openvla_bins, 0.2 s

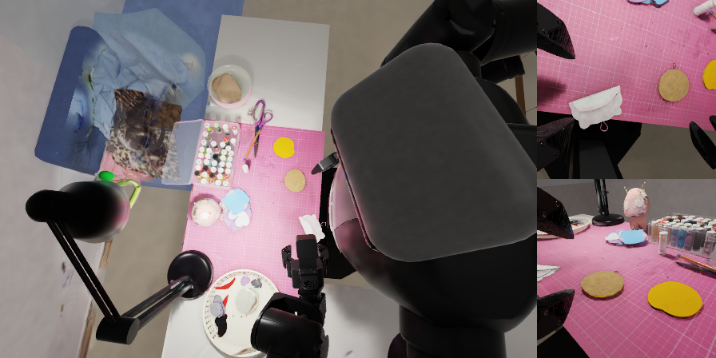R 156 -23 821, -73 54 41, 43 -9 90, 65. L 108 205 771, 7 -26 96, 99 -7 -9, 74. Camera 882, 0 -19 -98

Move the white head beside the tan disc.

130 137 128 127 126 125 179 125 134 123 125 126 125 206
